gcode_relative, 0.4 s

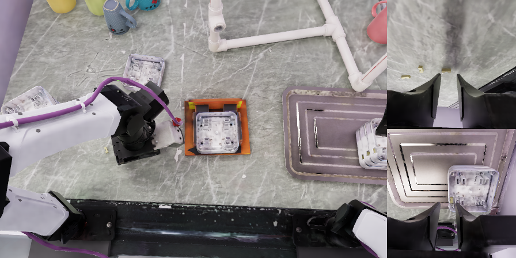R 209 -393 133, 37 -2 -93, -4 -100 1, 30. L 170 198 22, -4 6 -100, -95 -31 2, 30. Camera -2 7 706, 34 3 -94, 3 -100 -2

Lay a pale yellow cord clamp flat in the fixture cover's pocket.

T2 G91 G1 X-0.2 Y0.4 Z-3.7 A-0.1 B0.2 C0.2 S30.3
